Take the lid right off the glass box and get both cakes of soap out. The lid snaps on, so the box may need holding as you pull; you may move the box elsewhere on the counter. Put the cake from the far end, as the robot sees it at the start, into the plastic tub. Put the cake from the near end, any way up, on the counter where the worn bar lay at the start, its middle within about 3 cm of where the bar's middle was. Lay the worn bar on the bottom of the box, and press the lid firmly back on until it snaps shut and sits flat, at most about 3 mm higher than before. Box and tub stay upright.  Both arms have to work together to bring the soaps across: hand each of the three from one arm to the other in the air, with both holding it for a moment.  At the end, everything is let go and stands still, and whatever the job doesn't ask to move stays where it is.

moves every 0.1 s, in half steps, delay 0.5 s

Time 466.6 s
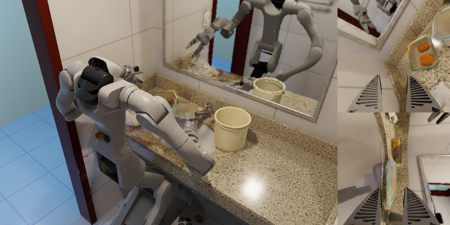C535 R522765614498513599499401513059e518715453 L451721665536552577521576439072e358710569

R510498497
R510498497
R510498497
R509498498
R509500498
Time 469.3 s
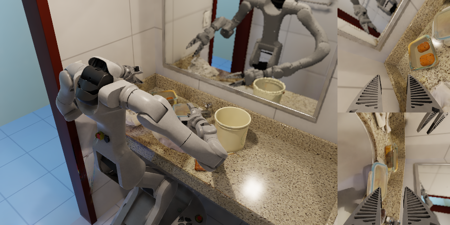C535 R524746615479525595492403523059e530704453 L451721665536552577521576439072e358710569

R506456422488474463500e528448493
R508468438491480471500e519460495
R506482461494488484500e512474495
R503492482496494493500e506488498
R499498496
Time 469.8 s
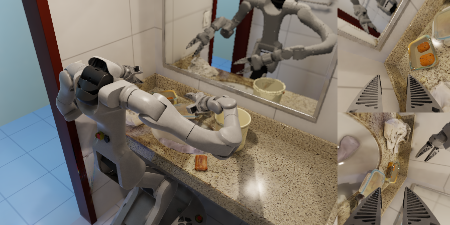C535 R521724600460546579458414529059e542689453 L451721665536552577521576439072e358710569

hold
R496500498
R497502497
R496502498
hold
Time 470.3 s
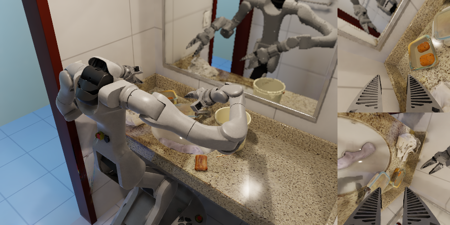C535 R523719589460557572441424528059e546682451 L451721665536552577521576439072e358710569

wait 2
L503506503499500498500e500502497
L513524510493502498500e507502505
L524550519485502497500e517500517
L534566529479502497500e527498529
L542576532474502493500e536494537
L552580532468500490500e541492544
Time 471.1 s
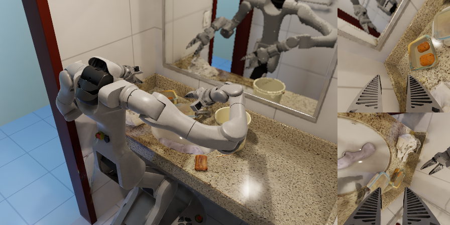C535 R523719589460557571441424527059e546681452 L451721665536552577521576438072e358710569

L558580532464500488500e549488550
L563572528462500485500e551482552
L566558523462498482500e549478553
L571542516462498479500e549474550
L570526512462498479500e547472547
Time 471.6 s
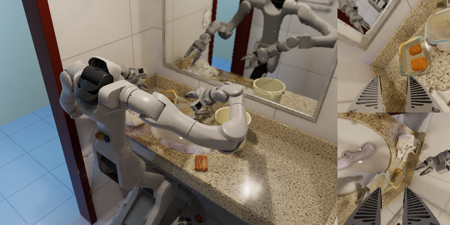C535 R523719589460557571441424527059e546682452 L460737670541564565522562425072e363709574

L566512507465496480500e544470544
L562498506471496480500e536472537
L552492503475496482500e527476529
L539488504483498486500e521480522
L524490504490498491500e513488513
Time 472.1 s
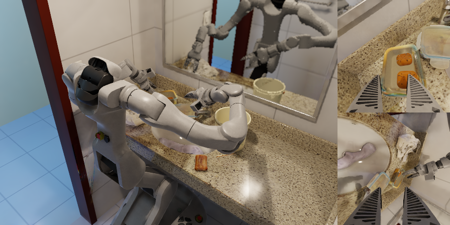C535 R523719589460557571441424527059e546682452 L477754673552576539529528408072e375705586

L510496502e507496505
hold
hold
hold
hold
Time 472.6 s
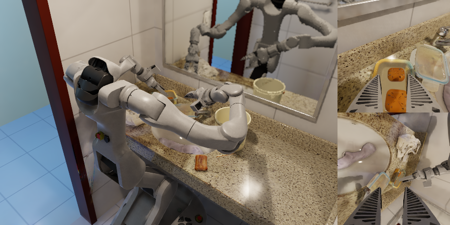C535 R523719589460557571441424527060e546682452 L490754673563575523533501406072e382699594

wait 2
L507508502499504506500
L514518504497506513500
L516520510497506515500
L516516516496504514500
L513514513497504513500
L513512510498504510500
L512514505
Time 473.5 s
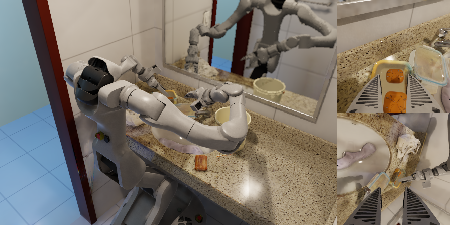C535 R523719589460557571441424527060e546682452 L492756672562576520532500405072e385697596

L508514504
L503520500
L498524501
L496526501
L496524501
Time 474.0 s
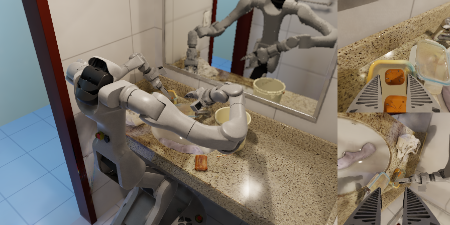C535 R523719589460557571441424527060e546682452 L495761674554583515528499404072e394689602

L496524498
L497524497
L499526498
L497524500
L497516500500500500495
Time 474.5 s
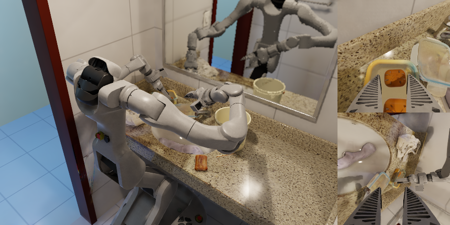C535 R523719589460557571441424527060e546682452 L497765674554583515528500404072e395690602

L497508497500500500495
L497504497500500500490
L499502498500500500490
L499502498500500500490
L499502498500500500495
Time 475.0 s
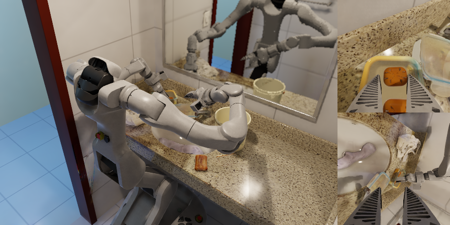C535 R523719589460557571441424527060e546682452 L496769675554583516528500404071e396691601

L499502498500500500495
L499482498500500500495
L499460498500500500505e492480512
L502442499502498499500e486480512
L499432506503498497500
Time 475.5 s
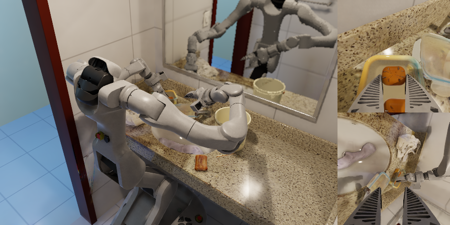C535 R523719589460557571441424527060e546682452 L496770674554583516528500404063e395691601

L501432494505496488500
L500432487508492478500
L496458480506492479500
L500474474503494485500
L502490480501498492500
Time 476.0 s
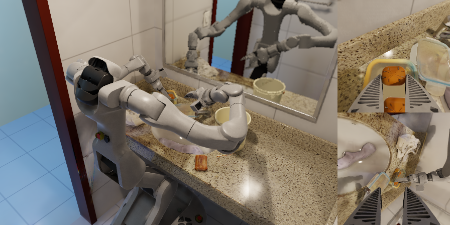C535 R523719589460557571441424527060e546682452 L496762674555582516528500404063e393690602

L501500489
hold
hold
L503498500
hold
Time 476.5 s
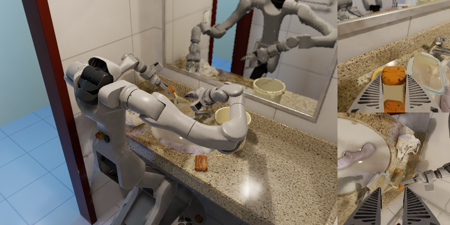C535 R523719589460557571441424527060e546682452 L496748672565572524534500406063e385697596

hold
hold
hold
L512500483500504497500e496504495
L539502428497518487500e485518482
L568498360492532475500e468536462
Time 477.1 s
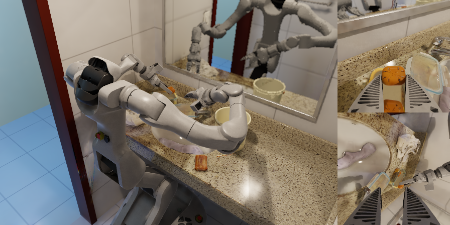C535 R523719589460557571441424527060e546682452 L496749671566572523534500406063e384699594

L581486300490542466500e457546445
L574462264488546458500e445550431
L552440259486542455500e441544426
L527426280484536456500e444536430
L509426326486528465500e454524442
L499450392491516479500e471514462
L497482453496506493500e487506482
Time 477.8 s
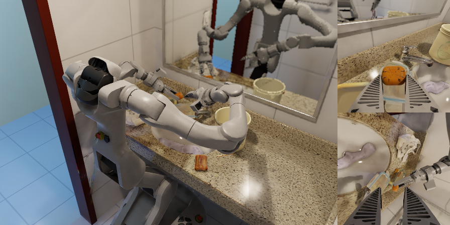C535 R523719589460557571441424527060e546682452 L511744639583556502509490401063e378705587

L498498488
hold
hold
hold
R493516519e497516515
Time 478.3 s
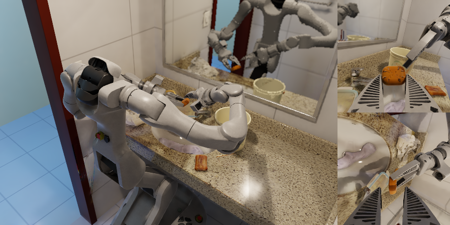C535 R523719589460557571441424527060e546682452 L517727598593529476481482404063e367712574

R473544559e489542553
R465550571500500503500e485548567
R475520545e491528542
R496502517
R507500505
R508500504
R507500502
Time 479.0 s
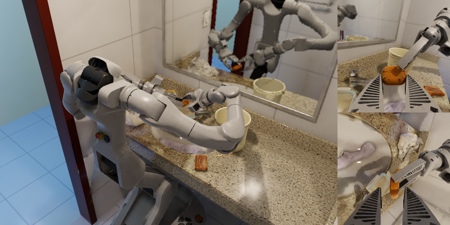C535 R519725595459558571440425528060e545685456 L517727597593528476480482404063e367712573

R507500502
R504500502
hold
hold
hold
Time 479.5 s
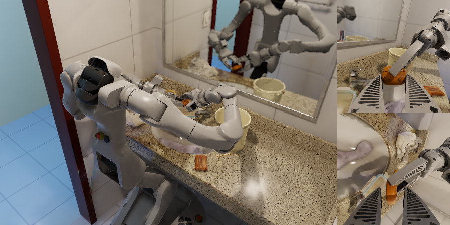C535 R517726599458557571441424527060e544689461 L517727597593528476480482404063e367712573

R500500500500500500494
R500500500500500500494
R500500500500500500488
R500500500500500500488
R500500500500500500488
R500500500500500500488
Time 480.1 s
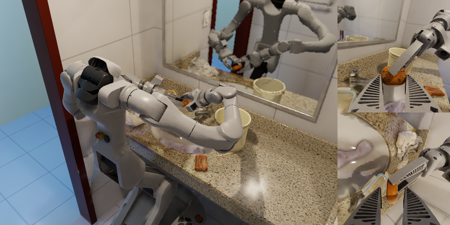C535 R517726599459557571441424527059e544689461 L517727597593528476480482404063e367712573

R500500500500500500488
R500500500500500500488
R500498500500500500488
R500498500500500500494
R500498500500500500494
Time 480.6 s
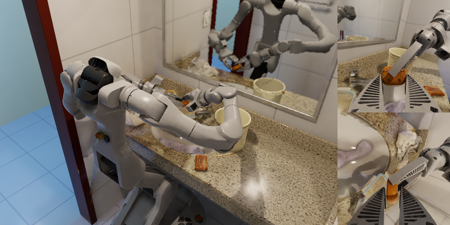C535 R517726599459557571441424527035e544689461 L517727597593528476480482404063e367712573

R500498500500500500494
R500498500500500500504
hold
hold
L500502500500500500514
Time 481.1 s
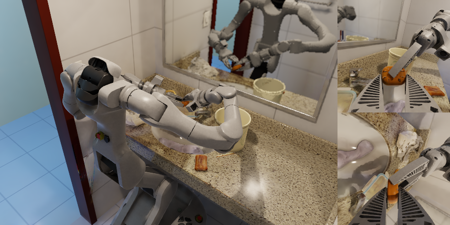C535 R518727599459557571441424527028e544689461 L517727597593528476480482404063e367712573

L500502500500500500511
L500500500500500500507
hold
hold
hold
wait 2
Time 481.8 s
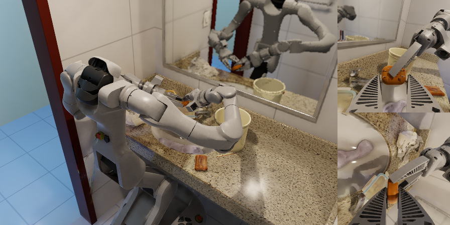C535 R518726599459557571441424527028e544689461 L517727597593528476480482404073e366712573

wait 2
L480494507e486496496
L443484516e460488489
L433482514e453484487
L462494501e472490492
L488500495
L499500496
L499498496
L499498496
hold
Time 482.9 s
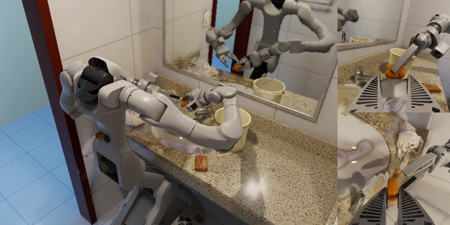C535 R518726599459557571441424528028e544689461 L508724600593528476481482403073e361710572

hold
hold
R503498503e500500500
R512488514501506502500e501498502
R525474526504512505500e504494502
R541464536504518507500e507490502
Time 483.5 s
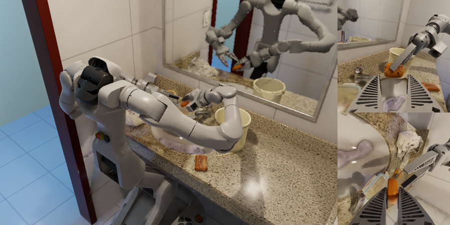C535 R518726599459557571441424528028e544688461 L507724600593528476480482404073e360710571

R557458544502526509500e508486504
R576450551502532512500e509482505
R589444551502536514500e512478505
R606440549500540516500e512476505
R618442542500544518500e512474505
R628448532498548523500e513472503
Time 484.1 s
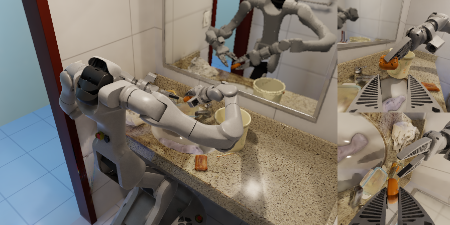C535 R524720605464554576448421531028e545687462 L507724599593528476480482404073e360710571

R633460516493550526500e513470503
R636468504490552529500e514468504
R633478488489552530500e514468504
R626490473486552533500e513468503
R615504457483550535500e511466501
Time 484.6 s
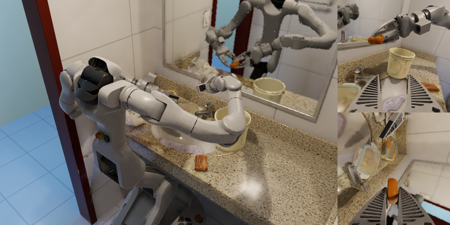C535 R548706616483549585475414545028e548682463 L507724599593528476480482404073e360710571

R597512445482550538500e511466501
R580518433481548539500e510468497
R559528424479544541500e509468498
R538530421479540541500e507470496
R522528420479538541500e507472496
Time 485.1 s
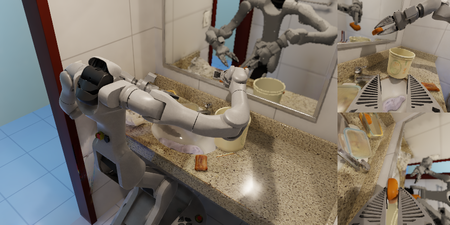C535 R579702614506557582523419554028e551674463 L507724599593528476480482404073e360710571

R504526421481536539500e506474495
R491524424482532538500e505476493
R480520429483526535500e503478495
R474514438484522531500e505480496
R472510448486520527500e503482497
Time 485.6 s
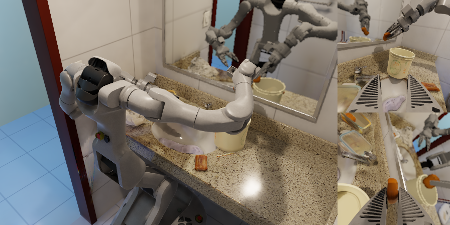C535 R593709596511574566569447548028e553667463 L507724599593528476480482404073e360710571

R475506458489516522500e503486497
R480502470493510516500e500490497
R489502481495506509500e502494499
R495502491e500498500
R497504497
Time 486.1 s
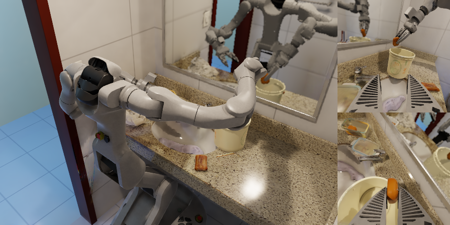C535 R588715578499585553592480534028e554662462 L507724599593528476480482404073e360710571

R497504500
hold
R497502500
hold
hold
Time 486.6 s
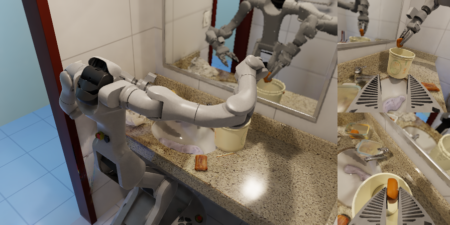C535 R585715573495587549596490528028e555660462 L507724599593528476480482404073e360710571

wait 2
R507562502492500499500e497520515
R513694500475502495500e488564549
R500796487461502488500e474602569
R480702488474500493500e480572545
R474628488483498498500e482548528
R498562494492498496500e490524516
R495532497
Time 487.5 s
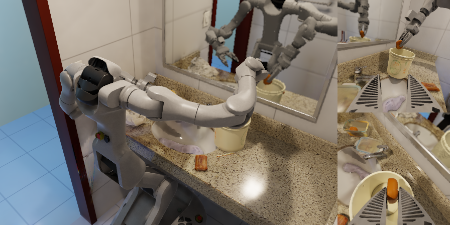C535 R586725573496589545596491527028e554662464 L507724599593528476480482404073e360710571

R503500503
hold
hold
R501500502502500499523
R501500502502500499523
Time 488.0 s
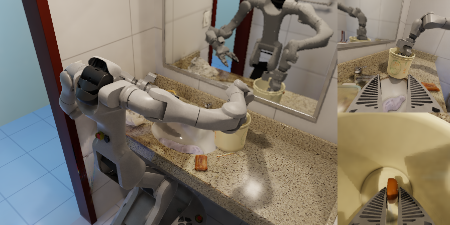C535 R584763570500596528595492529028e550676473 L507724599593528476480482404073e360710571

R503498500502500499515
R501498502
hold
hold
hold
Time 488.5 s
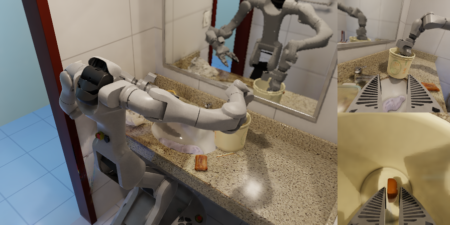C535 R584763570500596528595491529041e550676473 L507724599593528476480482404073e360710571

hold
hold
hold
hold
R505442509508502504500e508478491
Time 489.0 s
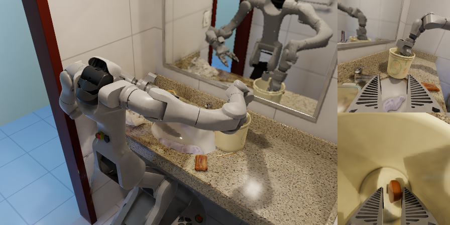C535 R585763570501596529595490529049e551675472 L507724599593528476480482404073e360710571

R509310521526502509500e524430460
R510202518537500511500e529394434
R517294504525500502500e517428455
R506366492516500500500e507454465
R492438491508498504500e502478480
R503466497
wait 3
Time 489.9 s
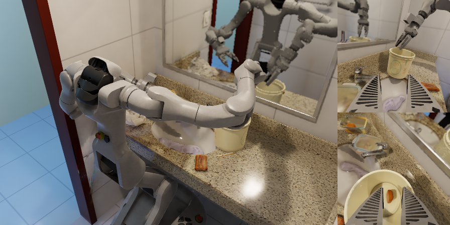C535 R585721573495588547596491528049e554662464 L507724599593528476480482404073e360710571

R494502502e500502503
R482506513500494500500e499508506
R461514525502486496500e498518510
R443522537505480493500e495532512
R423532546506476495500e492544515
R409538550507472496500e487554516
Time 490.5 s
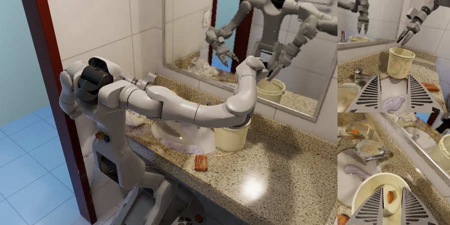C535 R584715573494587549595490528049e554660462 L507724599593528476480482404073e360710571

R391536554512470495500e483564514
R376534551516468497500e476572509
R368532545519468497500e470580504
R370524538522470498500e462586498
R372514528523472499500e455590490
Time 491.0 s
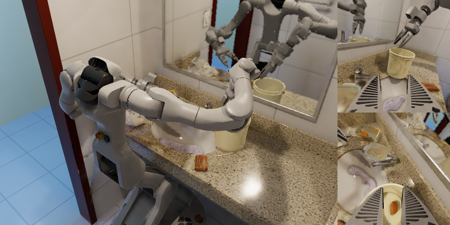C535 R572717582490584553590485541049e553667464 L507724599593528476480482404073e360710571

R382504518526478500500e448590481
R394496505528482500500e439588470
R416492492527488498500e433586460
R437488480524494498500e428578454
R456484469524500498500e424568446
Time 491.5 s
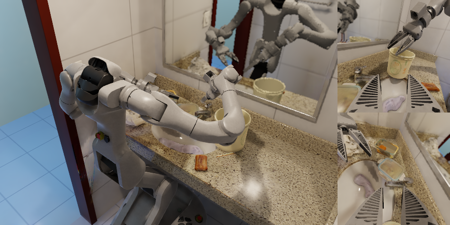C535 R544719595478574563576472559049e546684465 L507724599593528476480482404073e360710571

R477486460522504495500e422560437
R493492451518508493500e422550437
R505496446515510493500e423540436
R511500444511510491500e428530438
R516504445508512491500e434520443
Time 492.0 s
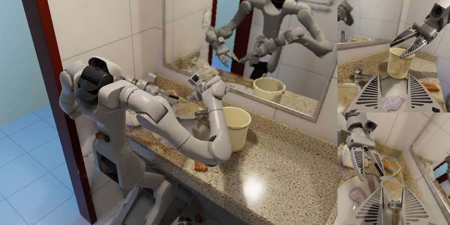C535 R526711595474557578568453557049e532703457 L507724599593528476480482404073e360710571

R517504449504512492500e445512450
R517508458502510493500e455508459
R514506467502508493500e466504468
R509506480499504496500e479502481
R504504492e492502494
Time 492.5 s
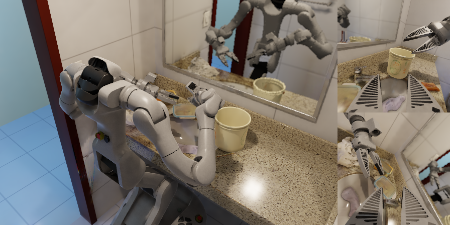C535 R528706583485546588567439543049e515713442 L507724599593528476480482404073e360710571

R503500497
R504500499
R507500499
R507502499
R507502499
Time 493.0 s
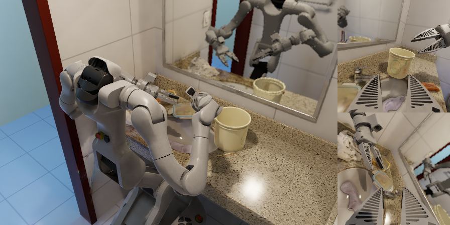C535 R531707575493545589566435538049e507715434 L507724599593528476480482404073e360710571

R504500499
hold
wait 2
L500512516501498504500e504500505
L495542556504492515500e513496515
L484578612510482528500e524492532
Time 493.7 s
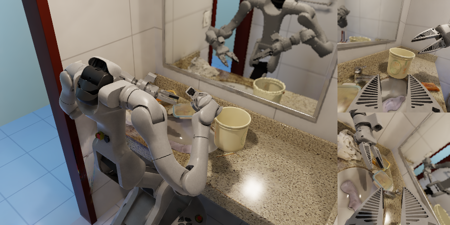C535 R531707574493545589566435538049e506715434 L507724599593528476480482404073e360710572

L468596659514474538500e534486544
L448596691513468544500e542480554
L430578707513462544500e545474557
L415554704513458541500e542470556
L411532678511462535500e537470547
L422514638506468526500e530474540
